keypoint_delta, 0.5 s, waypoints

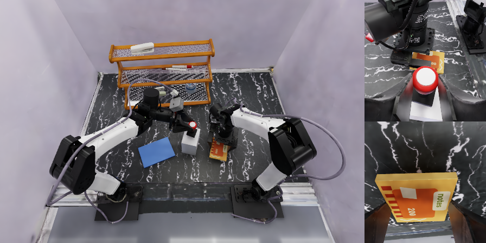R 166 810 337, -1 100 1, 97 1 -24, 80. L 25 635 364, 98 16 -11, -10 -7 -99, 35. Camera 853, -2 86 51, 100 2 0

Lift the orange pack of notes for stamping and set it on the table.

R534423465473444583390483625 L516460522506515571488529496
